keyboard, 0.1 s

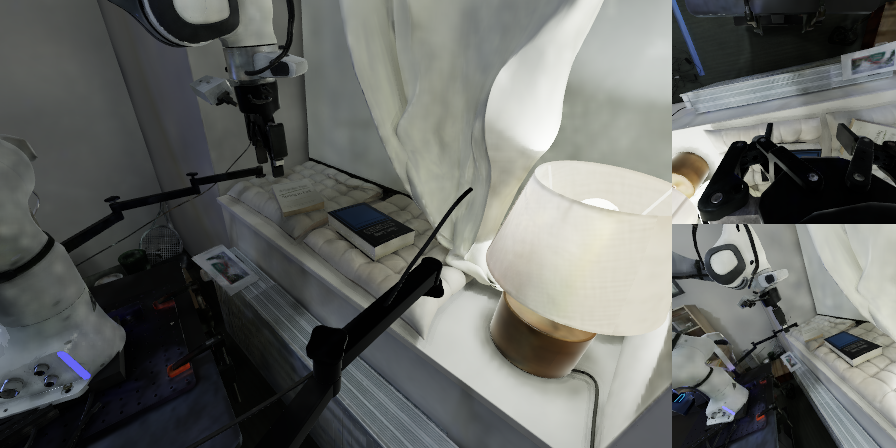R -134 223 578, 4 100 5, -52 -2 85, 81. Camera 537, 0 52 85, 100 0 0

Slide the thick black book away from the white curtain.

> d9 f5 w6 i1 l1
